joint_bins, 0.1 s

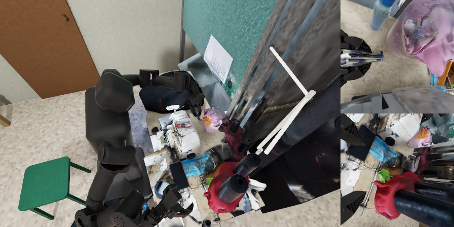R joints 36 -26 -78 -152 -27 70 71, 261 -440 193, 74 31 -59, 39 -92 1, 94. L joints -58 30 -52 -88 0 47 -73, 543 59 46, 5 -54 -84, -100 -8 -1, 19. Camera 143 -580 1079, 17 56 -81, 96 -29 0

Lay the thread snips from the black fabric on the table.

128 128 128 128 128 128 128 255 130 127 127 130 128 126 130 11
